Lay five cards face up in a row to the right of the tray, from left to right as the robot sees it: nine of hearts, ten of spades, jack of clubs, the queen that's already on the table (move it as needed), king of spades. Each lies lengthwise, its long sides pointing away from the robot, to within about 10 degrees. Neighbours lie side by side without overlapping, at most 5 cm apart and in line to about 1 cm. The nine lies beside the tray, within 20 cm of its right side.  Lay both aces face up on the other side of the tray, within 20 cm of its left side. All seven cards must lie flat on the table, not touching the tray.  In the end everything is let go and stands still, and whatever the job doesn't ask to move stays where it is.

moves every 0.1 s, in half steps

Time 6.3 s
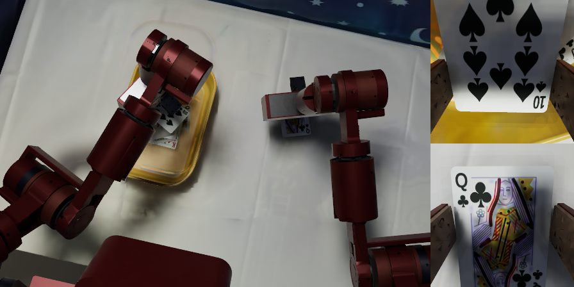C577 R539793334498598520600500509056e560744253 L472788336493600502434496425056e443736276

hold
hold
hold
R513494501500504500500 L497486495
R524488505500506500500 L491474490500498498500
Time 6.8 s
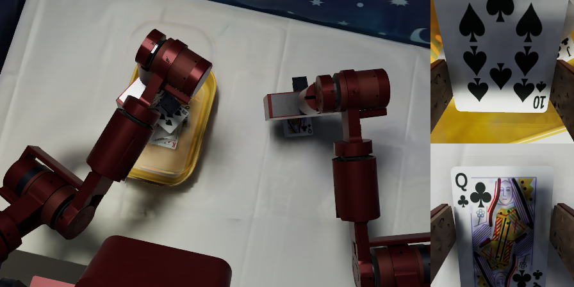C577 R541793334498598520600500508056e562744254 L471786335493600502434497425056e443737275

R558490509500512500500 L476466458500488498500
R585494513500520500500 L463462429501480498500
R606502516500524500500 L461468404501476496500
R613508519502526500500 L462472392499472494500
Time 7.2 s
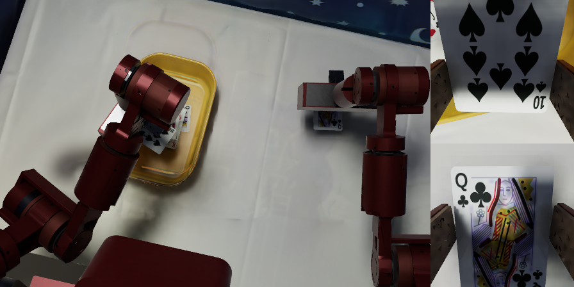C577 R559792337501598520600500493056e569744255 L464778319496600502447499415056e441744266

R591524514502522500500 L469480384499470496500
R563538508500514500500 L475484385499470496500
R536538504500508500500 L481504383499472496500
R513532501 L488520386499472496500
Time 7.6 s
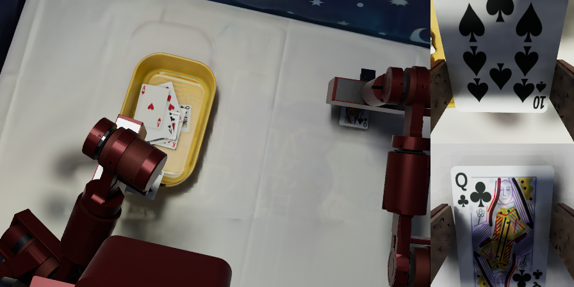C577 R572798339504598521599500484056e575744254 L459776295498600501468500405056e436751249

R500516500500500500514 L498556410497478497500
R500504500500500500509 L503588434497484497500
Re488498501 L503596460498492499500
Re486498501 L502594481e481500428
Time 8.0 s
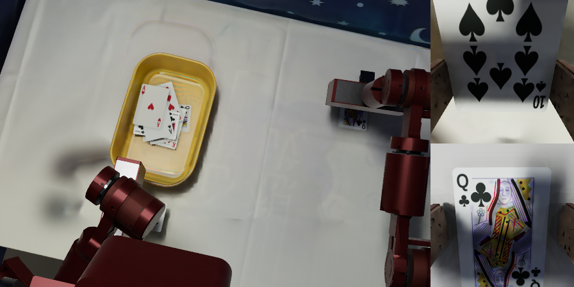C577 R572800339504598521599500483065e574745254 L460793283500600500477500403056e430755232

L500566492e498492447
L500540492
L500520500500498500514
L500506500500498500509
